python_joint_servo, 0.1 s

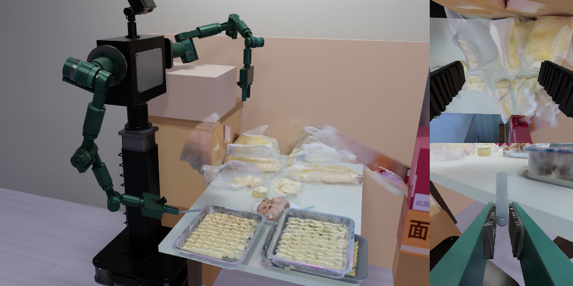R joints -112 101 91 -36 -22 -53 -4, 197 -114 11, 78 51 -36, 54 -84 0, 13. L joints 158 -25 -137 -101 84 -64 -48, 362 478 453, -1 -1 -100, -5 100 -1, 80. Camera 960 -1608 967, -33 88 -34, 94 35 0
right.servo_j([-1.959, 1.769, 1.586, -0.636, -0.376, -0.920, -0.068])
right.gripper.move(0.013)
left.servo_j([2.765, -0.443, -2.385, -1.755, 1.461, -1.125, -0.845])
left.gripper.move(0.080)

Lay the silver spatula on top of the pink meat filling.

right.servo_j([-1.986, 1.768, 1.569, -0.700, -0.371, -0.881, -0.059])
right.gripper.move(0.004)
